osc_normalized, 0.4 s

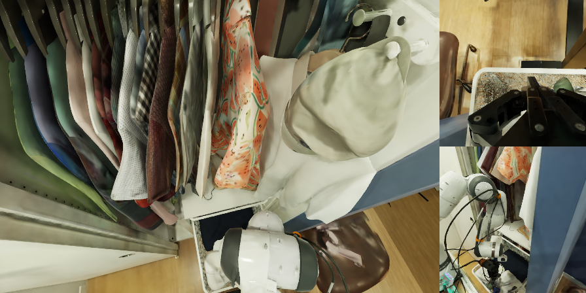R 197 -162 -159, -46 -31 -83, -13 95 -28, 0. Camera 298 13 1036, 47 -10 -88, -20 -98 1

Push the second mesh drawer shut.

[-0.185, -0.086, -0.191, 0.087, 0.108, 0.012, 1.00]
